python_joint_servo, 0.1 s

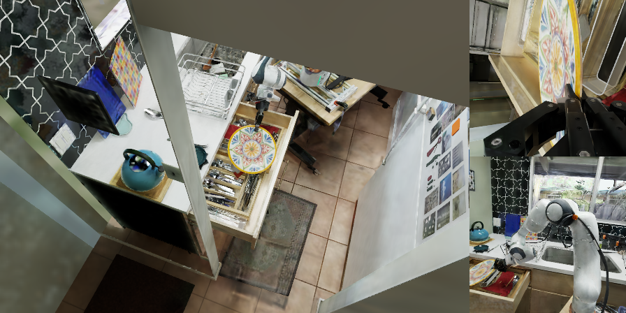R joints 13 13 -5 -131 134 148 106, 628 129 244, 73 47 -50, -29 -45 -85, 4. Camera 1392 833 1693, -34 -39 -86, -75 66 -1
arm.servo_j([0.229, 0.223, -0.094, -2.290, 2.345, 2.584, 1.851])
arm.gripper.move(0.004)

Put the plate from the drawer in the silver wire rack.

arm.servo_j([0.231, 0.105, -0.077, -2.347, 2.280, 2.614, 1.949])
arm.gripper.move(0.000)
